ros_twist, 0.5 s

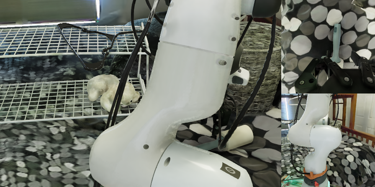R 552 158 404, -5 3 -100, 50 86 0, 60. Camera -400 -218 1081, 73 48 -49, 55 -83 0

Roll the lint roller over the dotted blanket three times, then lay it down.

twist: {linear: {x: -0.024, y: 0.014, z: -0.065}, angular: {x: 0.02, y: 0.03, z: 0.00}}
gripper: {position: 0.060}
